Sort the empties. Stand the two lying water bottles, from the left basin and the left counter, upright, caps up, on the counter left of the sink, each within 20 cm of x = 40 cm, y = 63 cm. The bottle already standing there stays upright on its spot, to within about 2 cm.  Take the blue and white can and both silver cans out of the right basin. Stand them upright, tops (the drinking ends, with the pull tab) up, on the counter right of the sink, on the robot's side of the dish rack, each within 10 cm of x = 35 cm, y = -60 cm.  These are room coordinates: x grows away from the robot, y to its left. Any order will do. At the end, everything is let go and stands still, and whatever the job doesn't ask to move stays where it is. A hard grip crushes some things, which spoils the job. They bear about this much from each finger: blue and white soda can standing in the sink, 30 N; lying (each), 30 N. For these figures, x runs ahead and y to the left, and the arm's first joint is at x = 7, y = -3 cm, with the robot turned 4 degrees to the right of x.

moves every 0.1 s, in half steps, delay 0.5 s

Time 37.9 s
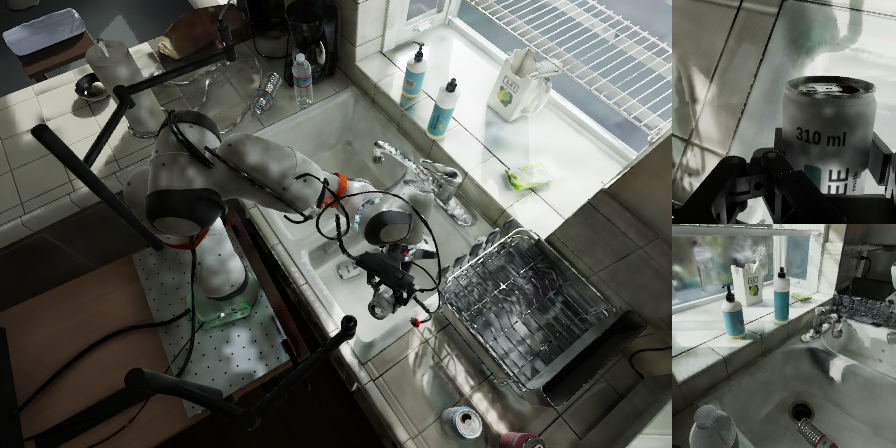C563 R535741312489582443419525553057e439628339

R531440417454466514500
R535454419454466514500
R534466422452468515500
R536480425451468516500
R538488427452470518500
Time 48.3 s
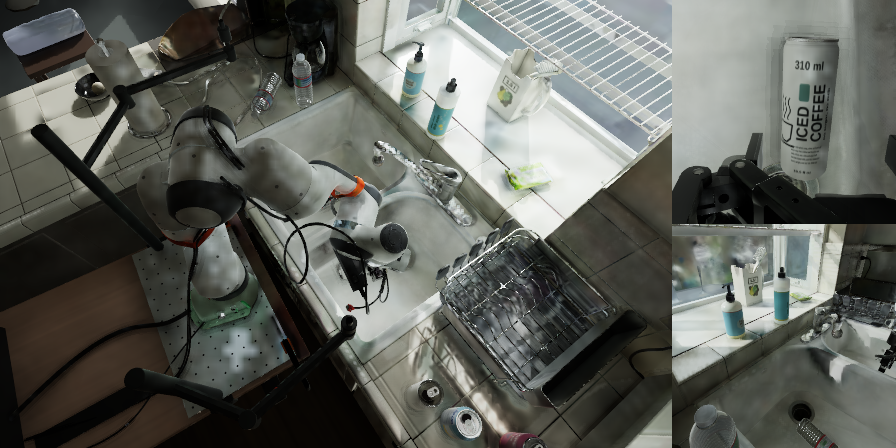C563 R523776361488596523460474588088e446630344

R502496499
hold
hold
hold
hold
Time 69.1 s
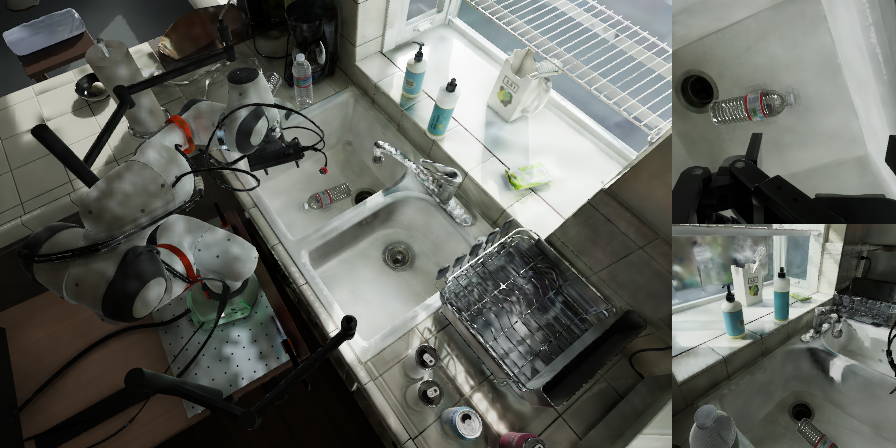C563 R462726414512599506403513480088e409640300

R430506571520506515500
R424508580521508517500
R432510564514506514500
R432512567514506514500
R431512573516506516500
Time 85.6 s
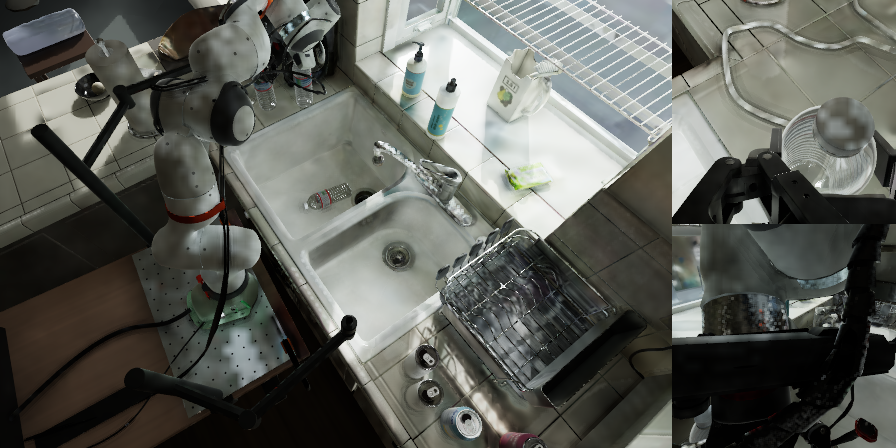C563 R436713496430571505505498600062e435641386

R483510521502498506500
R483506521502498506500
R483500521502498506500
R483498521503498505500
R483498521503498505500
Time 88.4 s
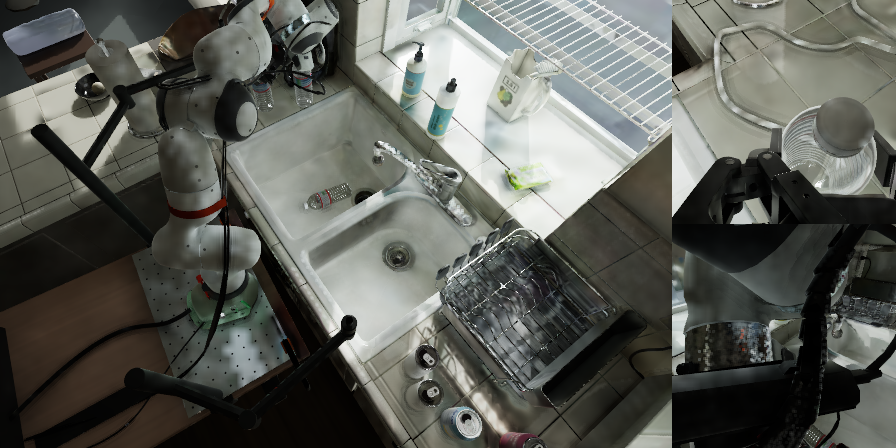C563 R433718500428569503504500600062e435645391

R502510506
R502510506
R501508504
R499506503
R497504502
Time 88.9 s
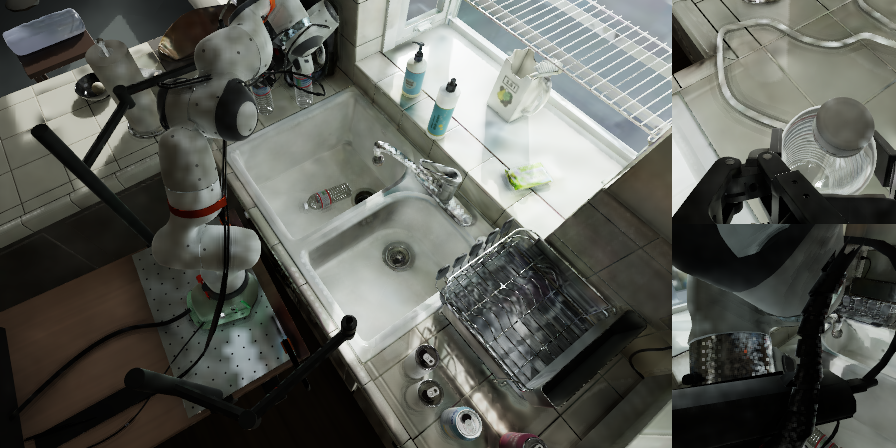C563 R433720499428569502504501600062e435645392

R498504501
R498504501
R497504499
R497504499
R497504499
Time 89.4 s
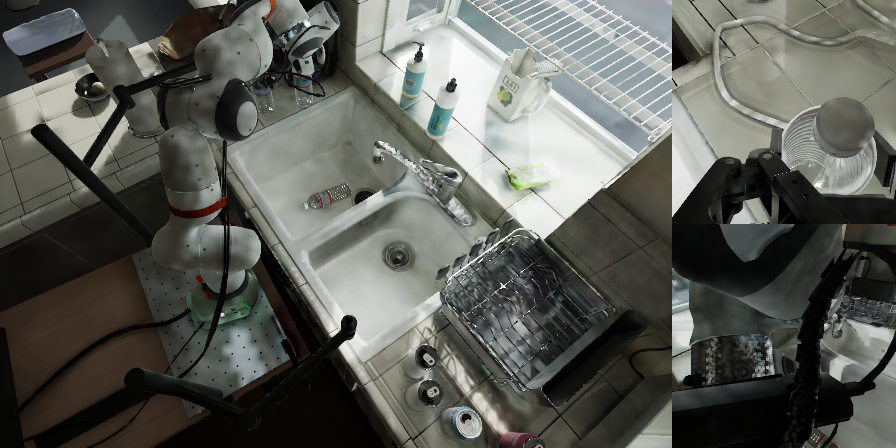C563 R434721500428569503505500600062e435645392

R497504499
R497504499
R497502499
R498502497
R498502497
R498502497
R501502497
R501502497
R501502497
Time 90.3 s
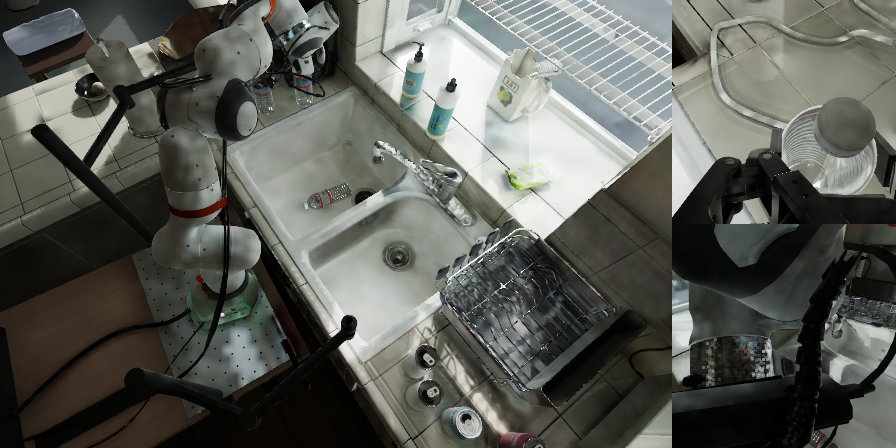C563 R433721500428569504505500600062e435645392

R501502497498500501526
R501502497498500501526
R501502497498500501523
R504494502500500500514
R504488507502500499506
R504488507
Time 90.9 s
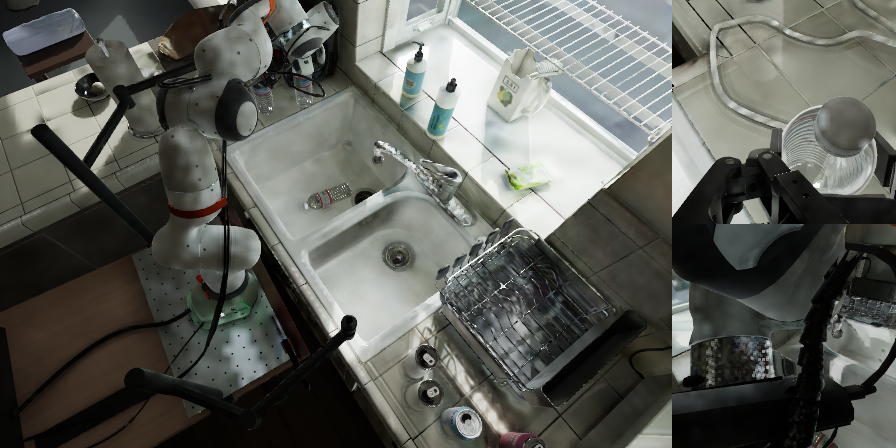C563 R433721500428569504505500600063e435645392

R504488507
R505488504
R504492502
R504496499
R503498498
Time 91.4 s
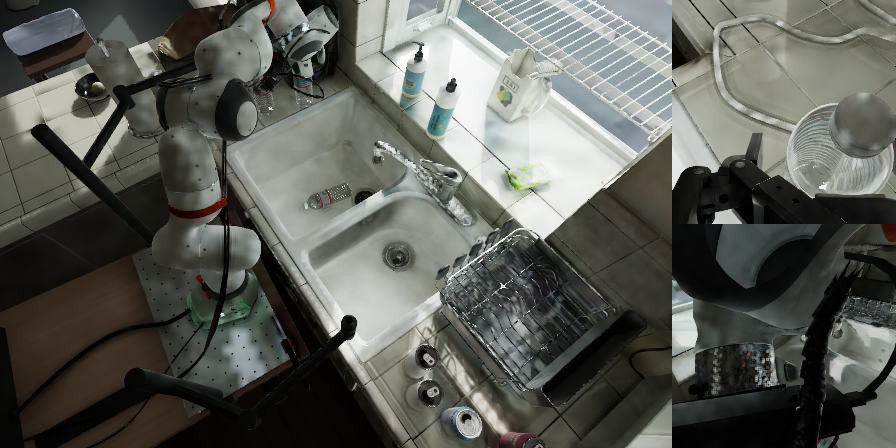C563 R433723499427569503505501600088e435645392

R502500496
R514488493
R525474491
R545466477501496497500
R559464466503494493500
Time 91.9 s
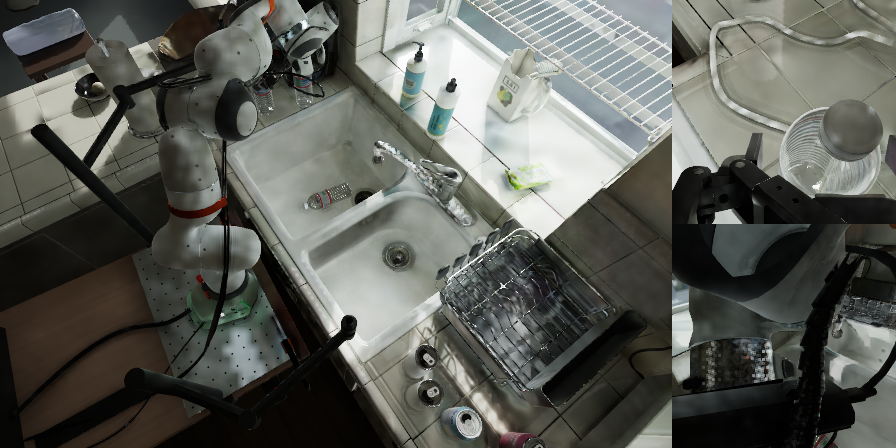C563 R433722500428569504505499600088e435645391

R566482448509492489500
R565500435513488487500
R549512436511488488500
R541528432513488487500
R538542431514488486500
R538550427514488486500
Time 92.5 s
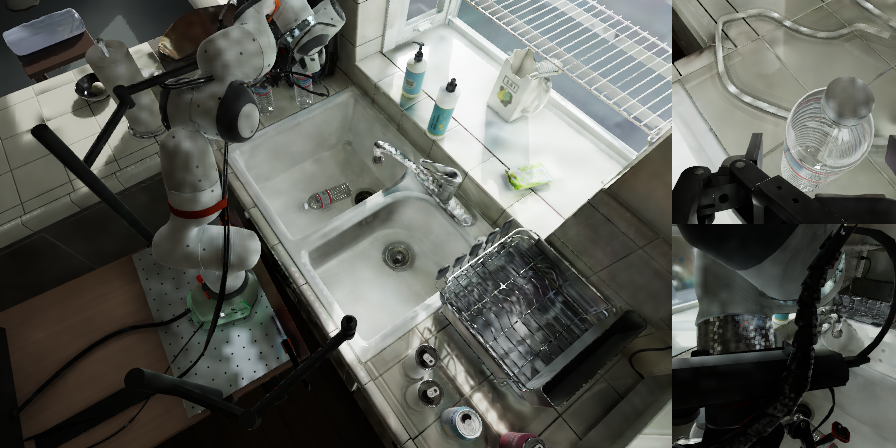C563 R440718498430571504504498600088e436644390

R524540438512490489500
R522544439511490491500
R527550439508490487500
R533560434507488486500
R522548447505490489500
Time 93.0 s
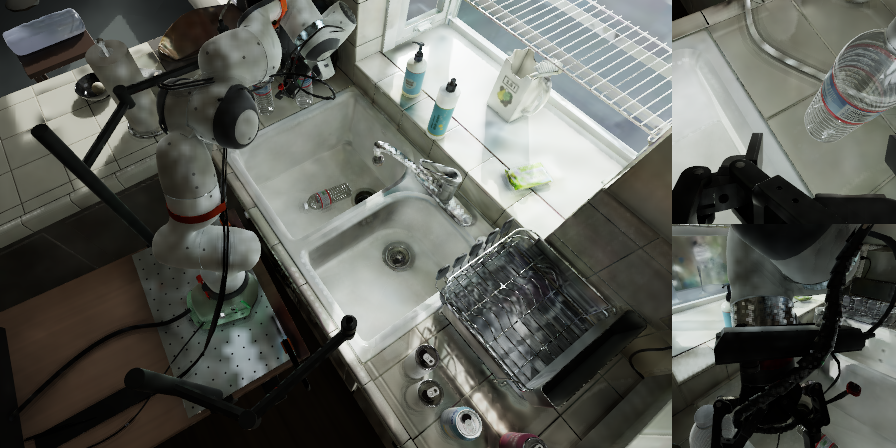C563 R452721488437577504497492600088e437640385

R520550448505490489500
R523556448504490488500
R529566442503490486500
R521552452503492491500
R522554449503490491500
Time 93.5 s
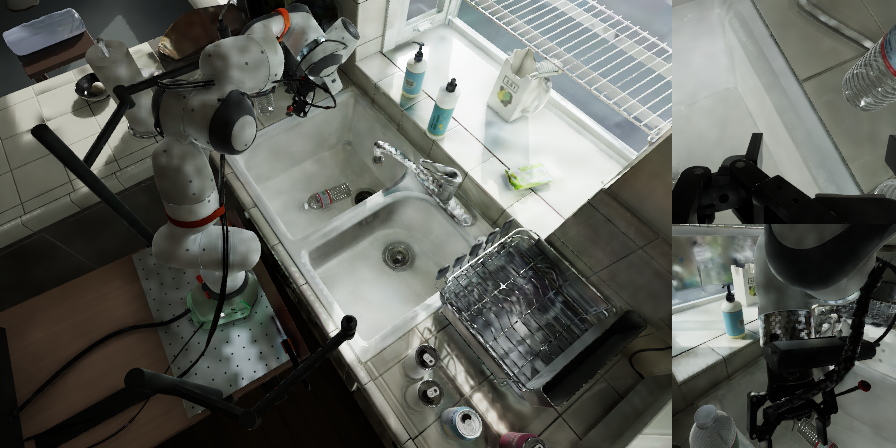C563 R460731479443582504490489599088e438638380

R525558447507488488500
R530566441508488487500
R519550453506490491500
R520550451505490489500
R523554448506486487500
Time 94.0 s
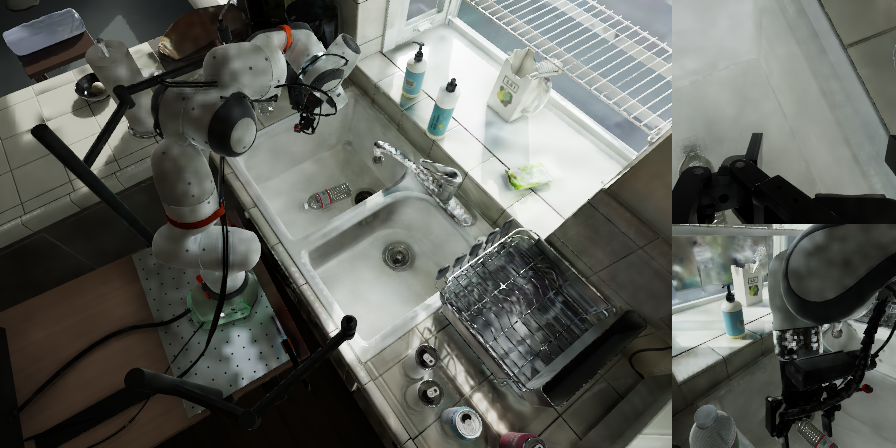C563 R466741471449586501485490598088e438637378

R529564442506484484500
R519548453504488488500
R522550449504488488500
R526554449503486486500
R532564443502484482500
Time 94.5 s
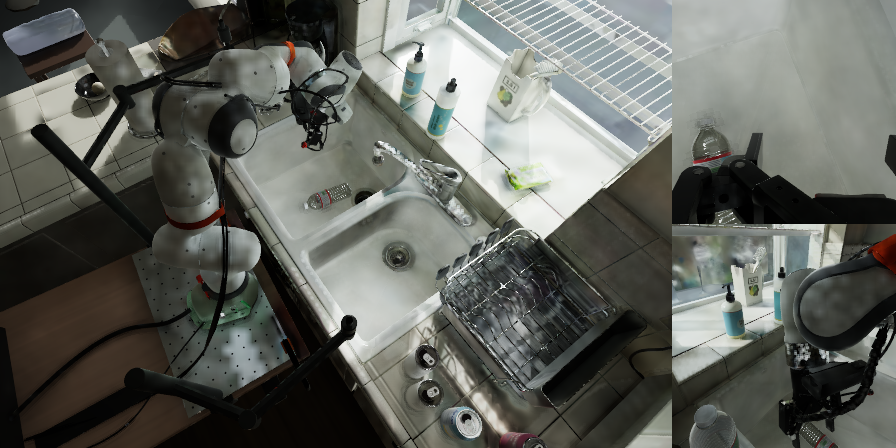C563 R472752464455589500479490597088e438637378

R524552453503488486500
R524556453501488487500
R527562451500486486500
R535574445499484481500
R527562453500486486500
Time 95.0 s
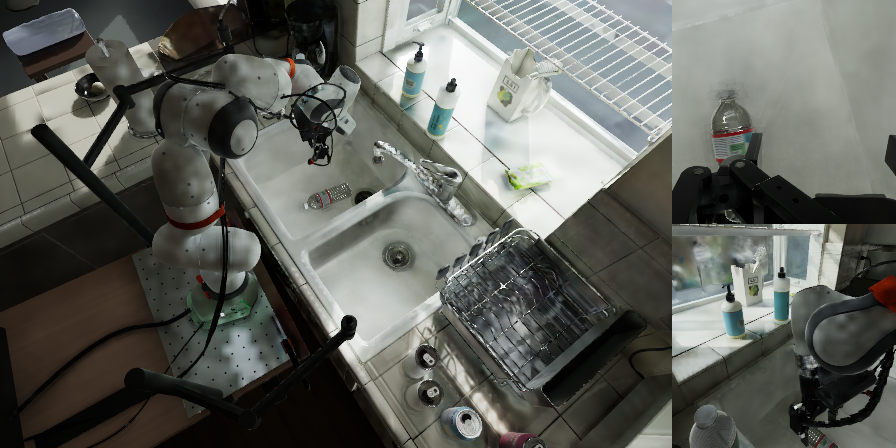C563 R479764455465594497470492595088e439637378

R525564454498486487500
R523560458498488487500
R524558460499488488500
R520554462499488488500
R516542470499490491500
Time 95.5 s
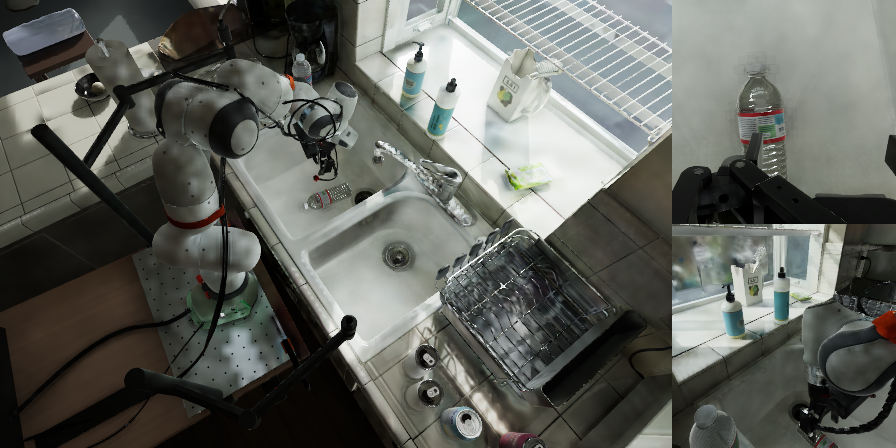C563 R484773448473596495464495593088e439637378

R510536476500492493500
R506532479499492496500
R502530482501494497500
R502528484501494497500
R500528486501494497500
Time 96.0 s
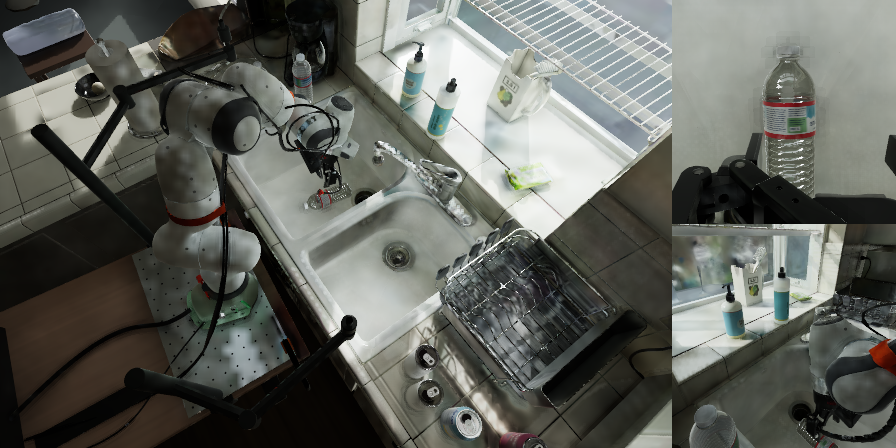C563 R488784442481598493459499591088e440639382

R498528487501494497500
R497528488
R496524491
R496518493
R497512495
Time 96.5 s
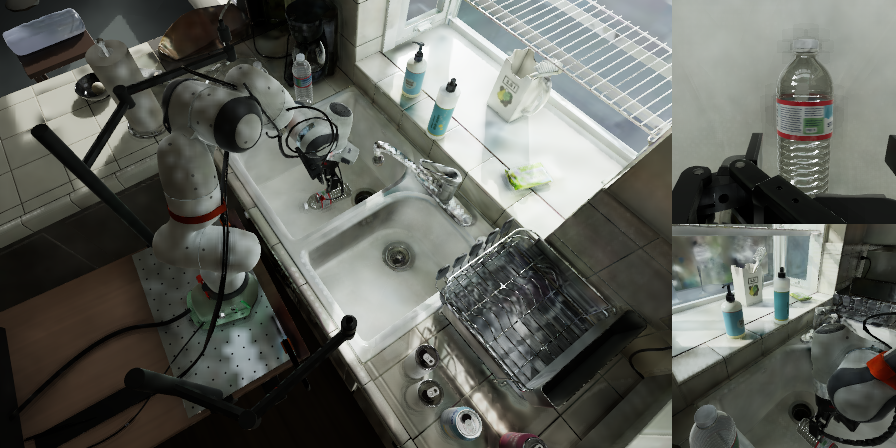C563 R489787440483598492458500591088e440641384

R495510496
R495508496
R495508496
R496506498
hold
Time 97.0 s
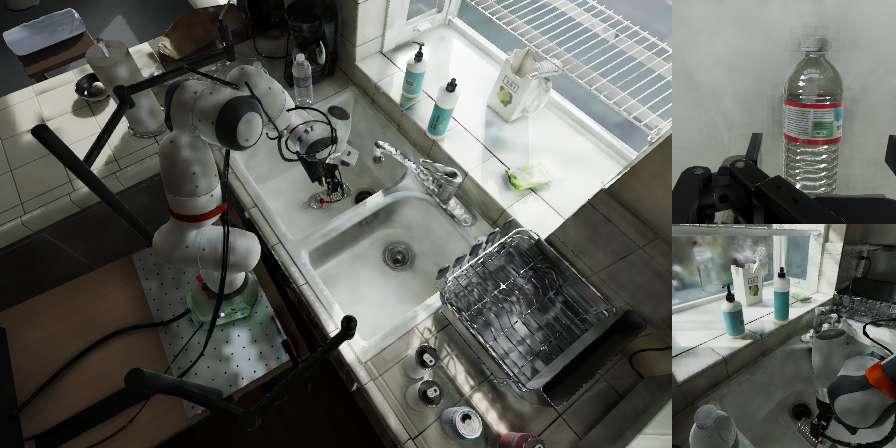C563 R490790438485598491456502590088e440642386

hold
hold
hold
R501516502503500501500
R505532504506502501500
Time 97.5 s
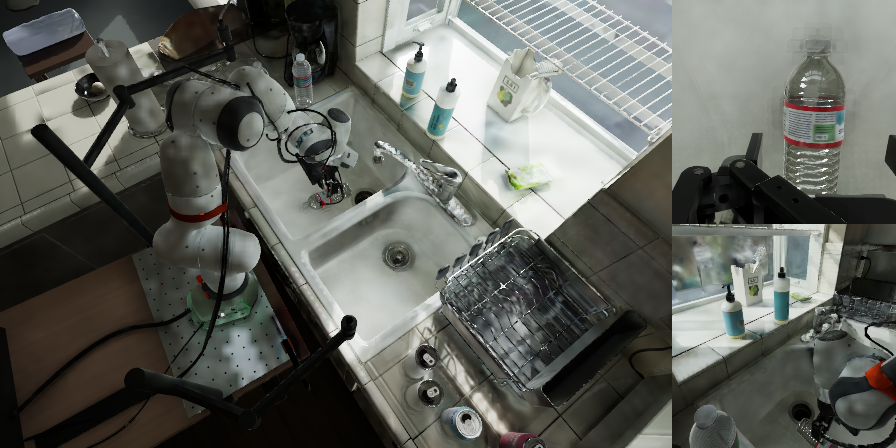C563 R489791438485598492455501589088e440642386

R507558503513502501500
R511576502519502499500
R509584499520500494500
R506578498516500492500
R501566502512500489500
R499540506507500493500
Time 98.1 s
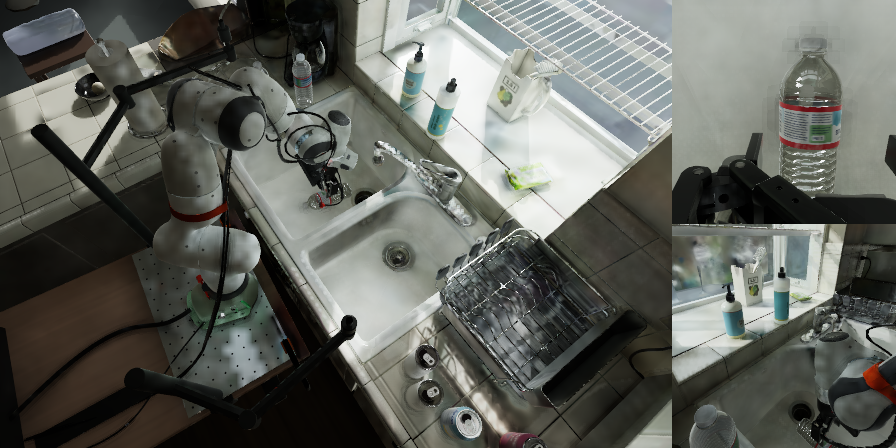C563 R489793439484599495456498590088e441643387

R499530506506498494500
R499524506
R501524504
R501522504
R501522504
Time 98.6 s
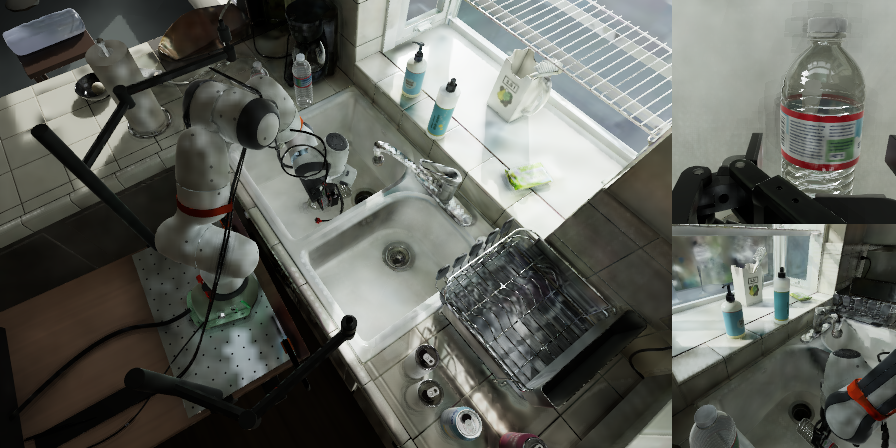C563 R490807439488599506457489590088e446649392

R503522508
R504522509
R505522511
R505518511
R507512510
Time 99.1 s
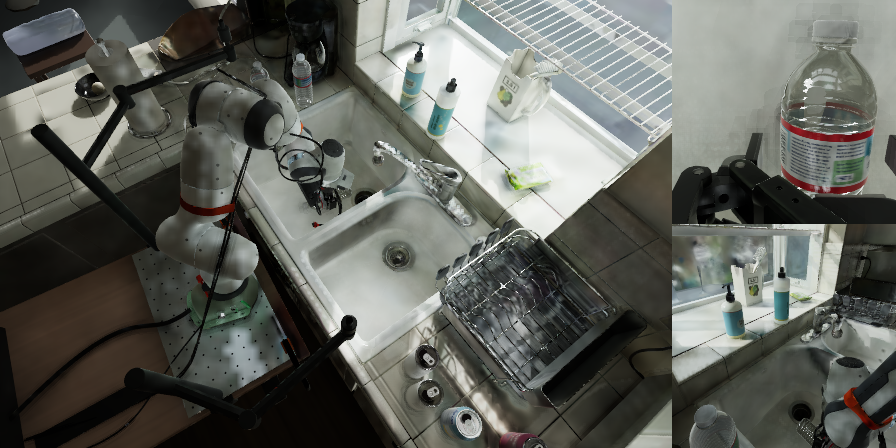C563 R489812438489599508456488589088e448651395

R507508510
R507504510
R507504510
R507504510
R506504508
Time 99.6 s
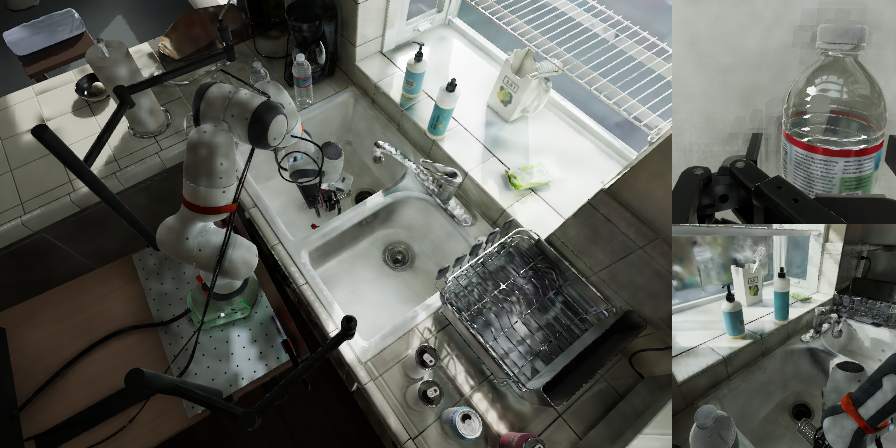C563 R488815438489599508456488589088e449653396

R503504505
hold
hold
hold
hold
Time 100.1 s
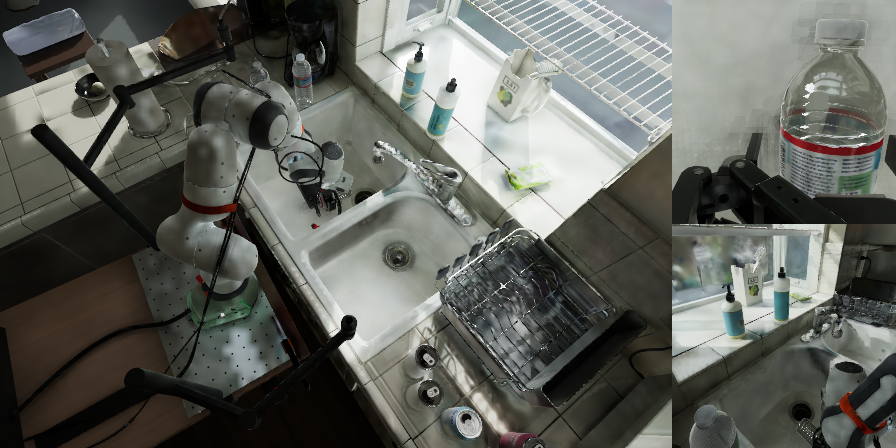C563 R489815439490599508456488589088e450654396

hold
R500498500502500499473
R500498500502500499473
R499498498502500499477
R501498497500500500486
R501498497500500500495
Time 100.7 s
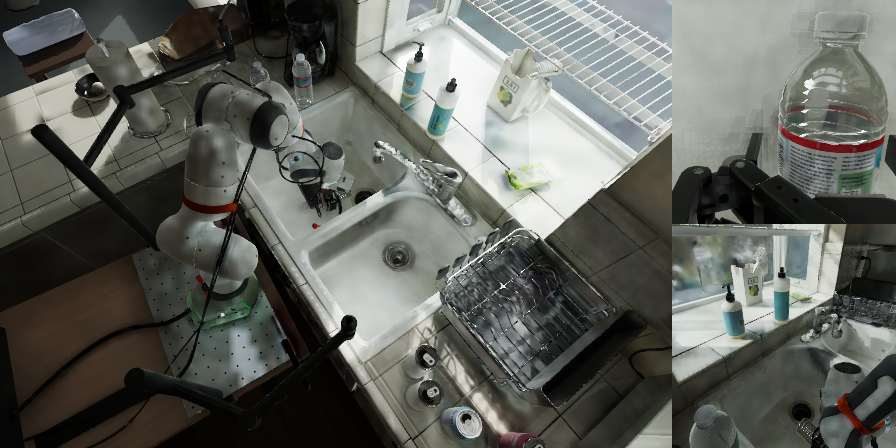C563 R489816440490599508456488589088e450654397

R499498496
R499498496
R498498497
R498498497
R498498497
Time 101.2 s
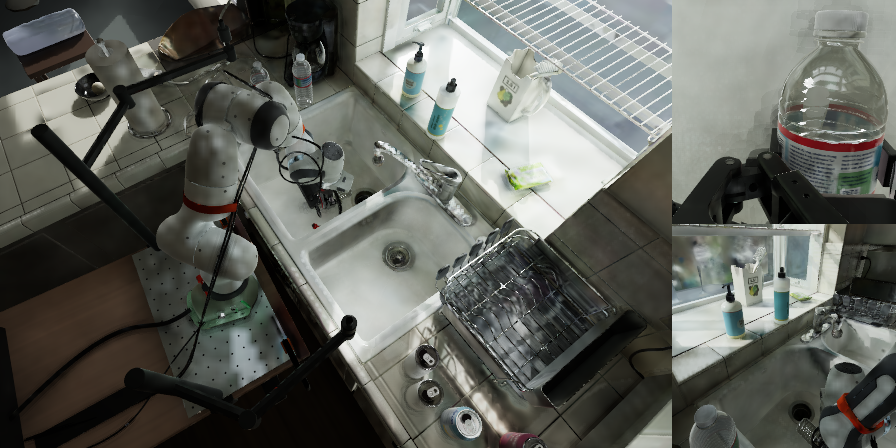C563 R489816440490599509456488589062e450654397

R498498497
R498498497
R498486497
R498476497501502502500
R494456499501502504500
R492438503503504508500
R484424506503506512500
R474418505503508515500
R475436502501506512500
R477456498498504508500
R482476495497502507500
R485488496496502505500
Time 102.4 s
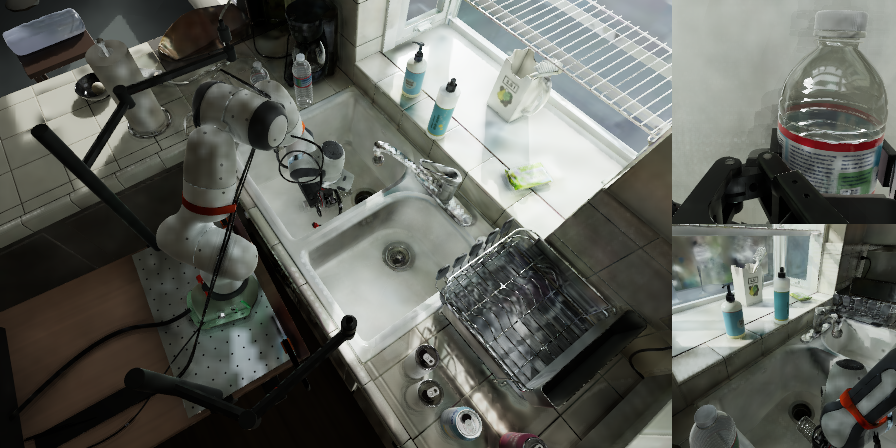C563 R489812440489599510456486589062e449652394

R488492496495502503500
R492492498495502503500
R493492500
R496492501
R498494501
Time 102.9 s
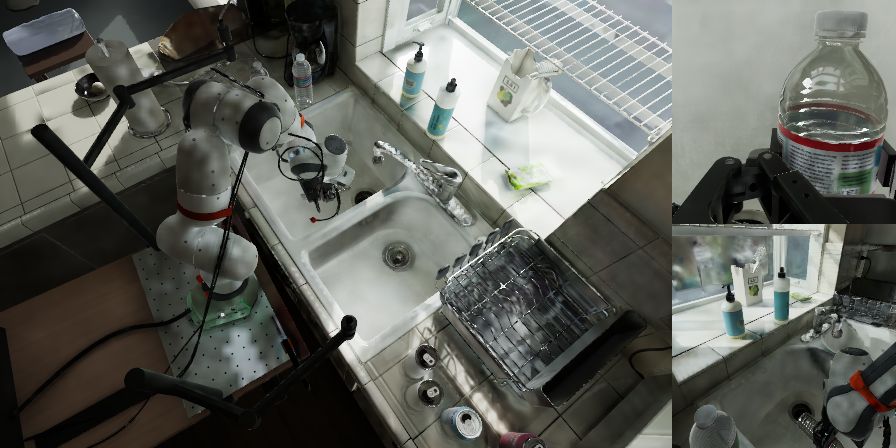C563 R487804441485598514459482589062e448646389

hold
hold
hold
hold
hold
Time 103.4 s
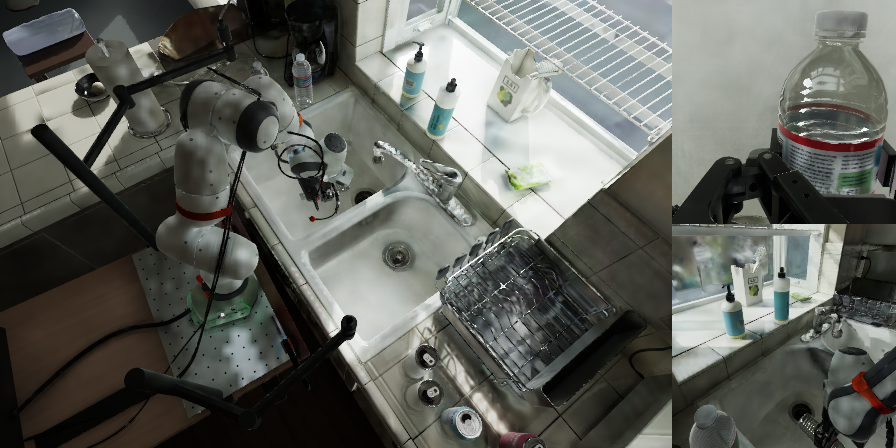C563 R486803441484598512460483590062e446646388

hold
R492484503502502503500
R483468507504504509500
R467436512507508517500
R456410517509512525500
R441384523512518533500
R427368525517522539500
R419362526517524544500
R415362528518528545500
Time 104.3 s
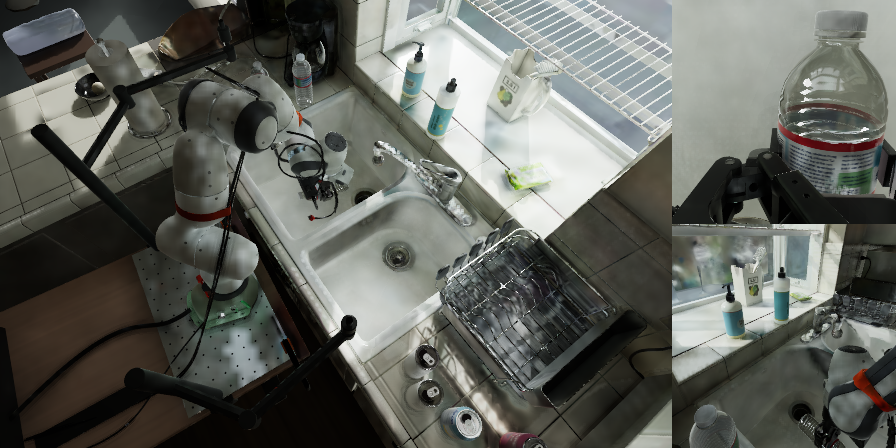C563 R484800442480597512462481591062e445643385

R415364531519528547500
R413366532519530547500
R414366536517530547500
R415366538516530545500
R412366542513528544500
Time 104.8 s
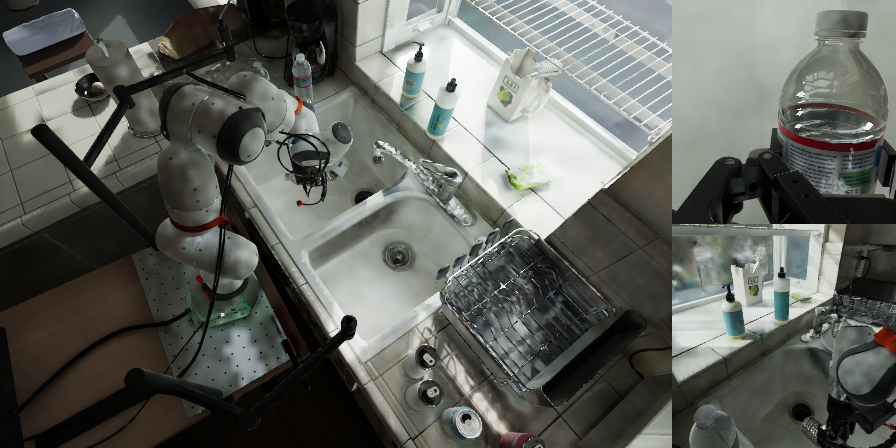C563 R470778447459588523480467592062e442635372

R411368547509528542500
R409370551506526542500
R406372558506524542500
R406378561506524544500
R407382562507524546500
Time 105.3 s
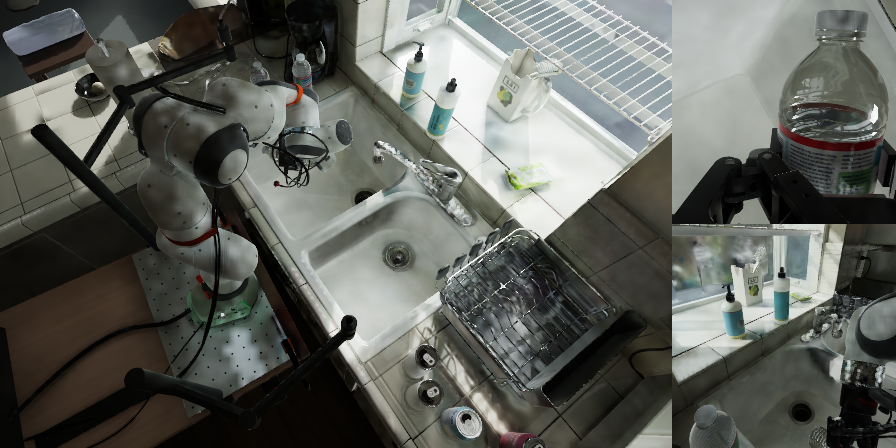C563 R454756452441572537504457590062e437630358

R417406563506522544500
R427428563503520541500
R439450560500518536500
R441466566498518537500
R440474572497518538500
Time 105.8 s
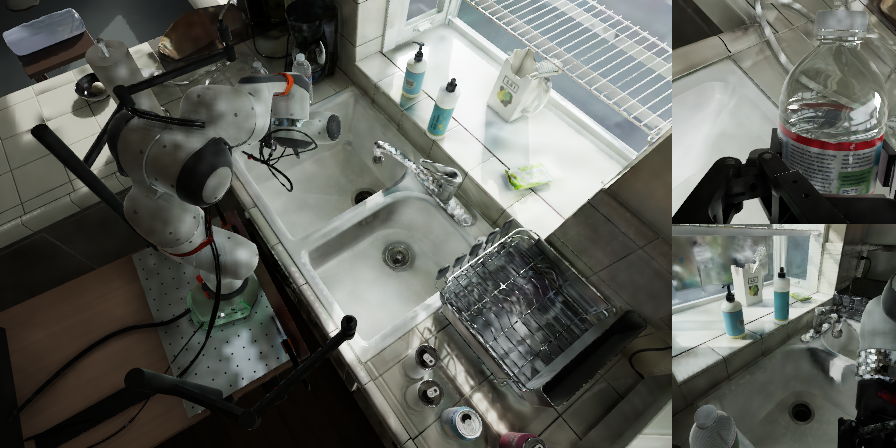C563 R436732461429552548528458586062e432627347

R446484570495516535500
R447494576493516536500
R446498582492516539500
R452502583493516536500
R451508588493516536500
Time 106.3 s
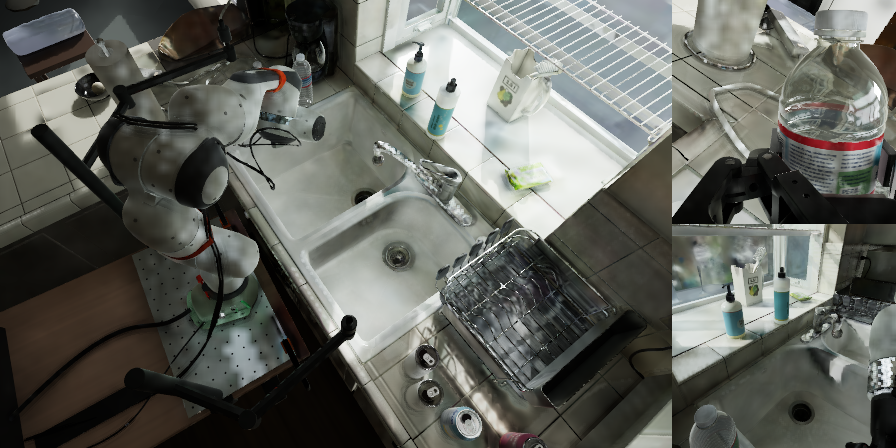C563 R421718470423531556546466582062e430627345

R448514595491516537500
R459516585492514532500
R461530582493512529500
R469536576493512526500
R478536568496512522500
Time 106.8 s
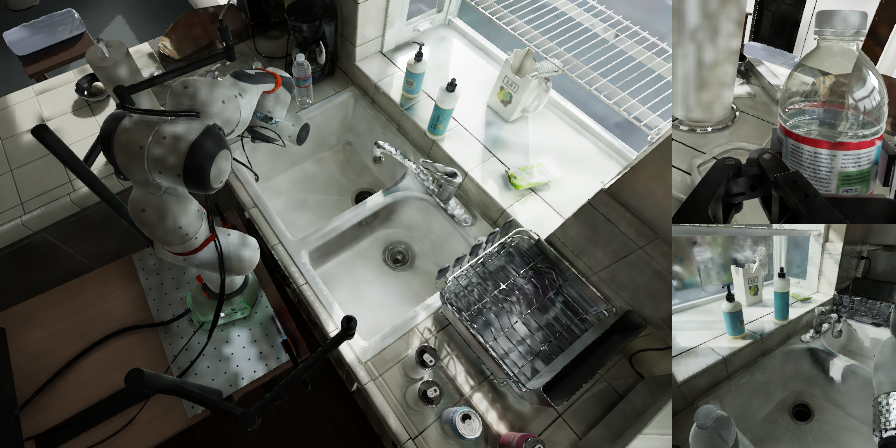C563 R409714479422515561558481579062e430628351

R487546557496510515500
R496548548497508509500
R502548542499508506500
R504540538499508503500
R504538535501508502500
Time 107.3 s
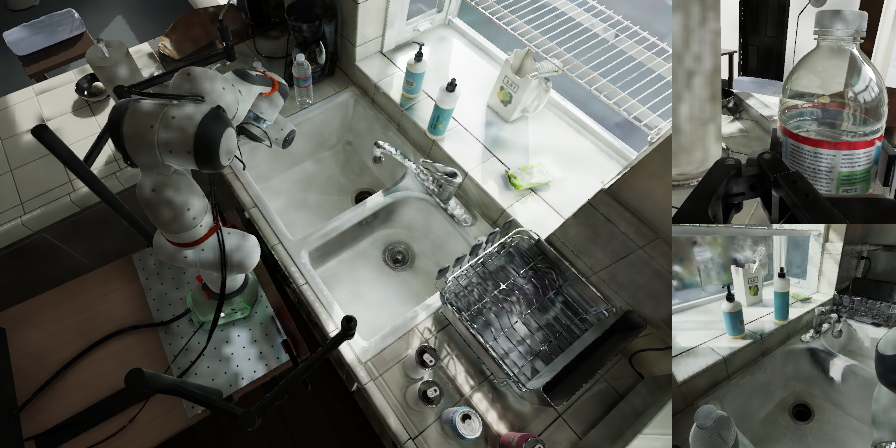C563 R399715488424502565565495576062e430630361

R505536533502506499500
R506534530502506499500
R506536530502506499500
R507536529502506499500
R507536529502506499500
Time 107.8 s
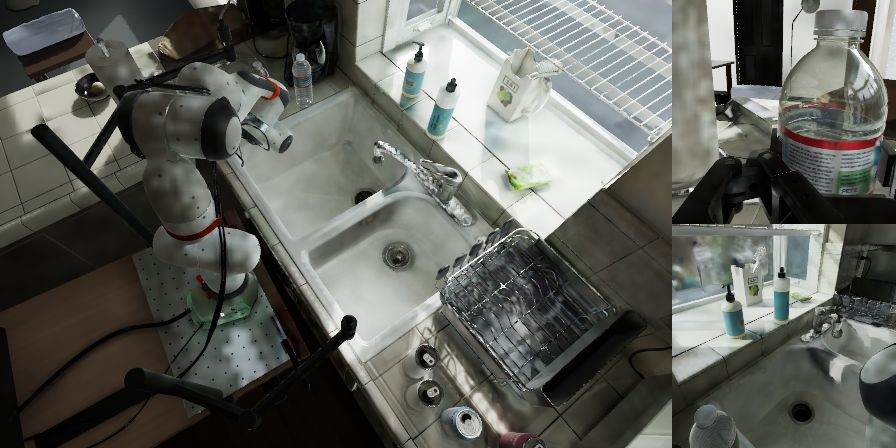C563 R397720492425499566566501575062e431632369

R507530529502508499500
R510524529502508499500
R509520528502508499500
R509518528502506499500
R509518528502506499500
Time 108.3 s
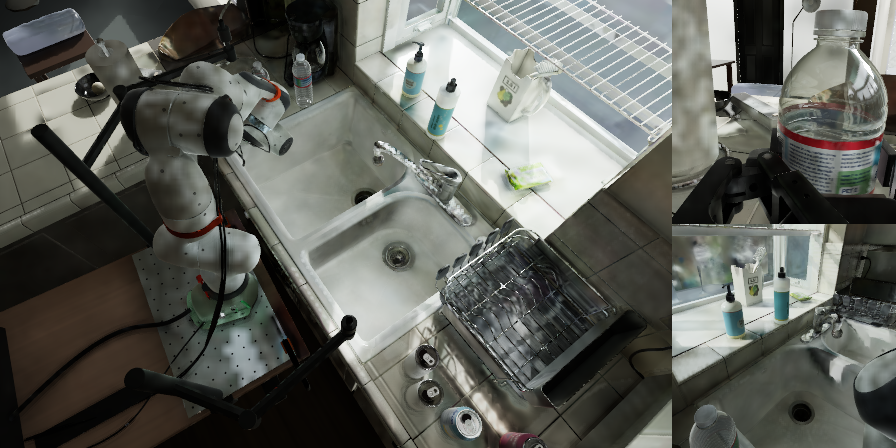C563 R396723492425499566566501575062e431633371

R507518524
R505516518
R504512509
R505504504
R504500499
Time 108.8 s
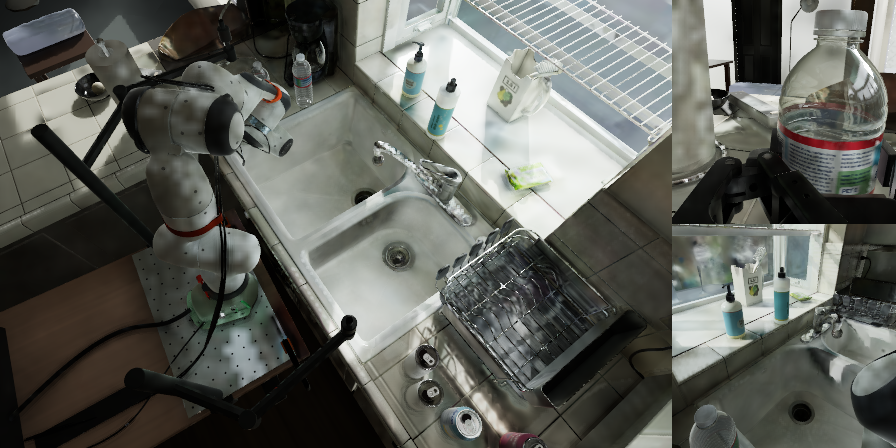C563 R397725493425499567567501575062e431633373

R503502498
hold
R499502496
R499500496
R499500496
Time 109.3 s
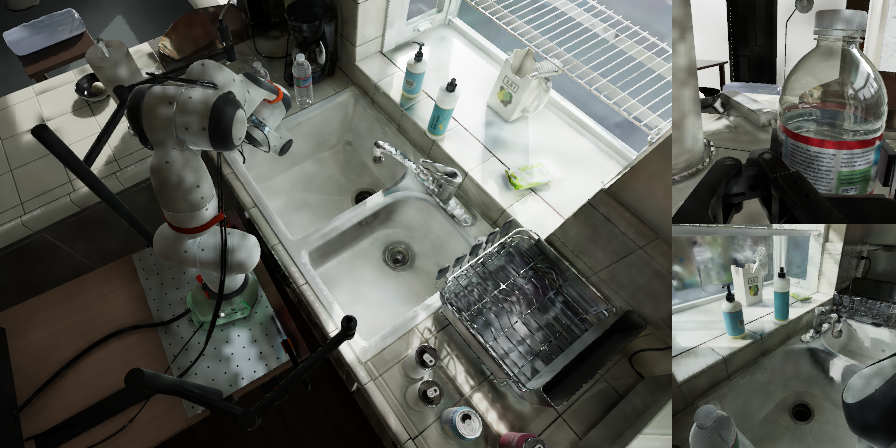C563 R397727496426498568568500574062e432635376

R499500496
R499500496
R499500496
R499500496
R499500496500500500526
R499500496500500500526
R499500496500500500524
R498496497501500502515
R498494497501500502506
R499494498
R499494498
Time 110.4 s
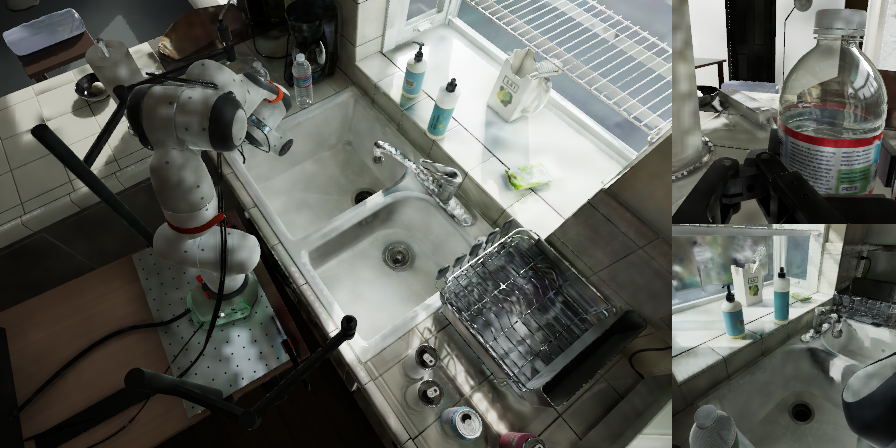C563 R398727496427499568568500573069e432635376

R499494498
R499494498
R499494498
R499496498
hold
R518492483
R537488466
R556482451
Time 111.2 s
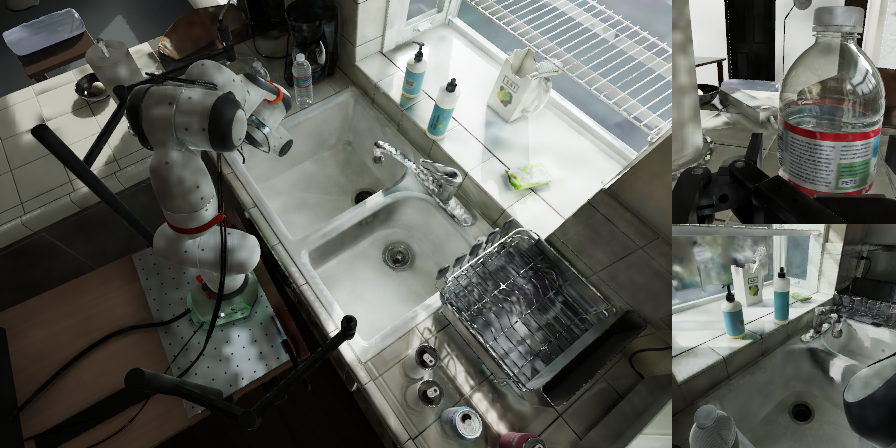C563 R398727495427500568568500573088e432635375

R563480443
R559480444
R547482452
R530486463
R523488470
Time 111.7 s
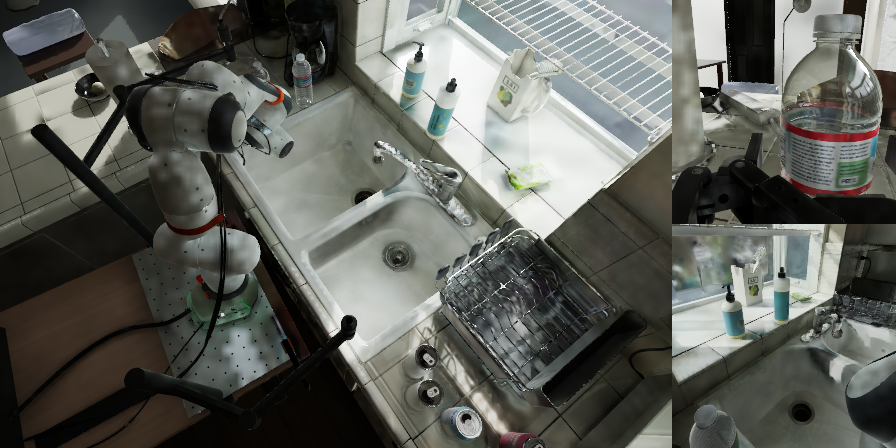C563 R400726493427499568568500573088e432634374

R519492475497496502500
R519492478497496502500
R520494479497496502500
R521494481496496501500
R521494481494496502500
